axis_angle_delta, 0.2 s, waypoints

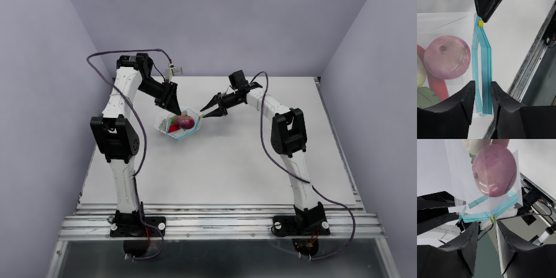R 426 57 146, -18 92 -35, -58 -38 -72, 25. L 393 160 201, -2 -76 -64, -61 -50 61, 22. Camera -117 43 856, 50 0 -86, -1 -100 0

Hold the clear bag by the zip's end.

right position: -0.2 -1.0 0.6; rotation: 0.52 0.49 -0.70 0.7; gripper: 3.0
left position: 0.2 0.0 0.0; rotation: -0.70 -0.29 -0.65 0.4; gripper: 1.7
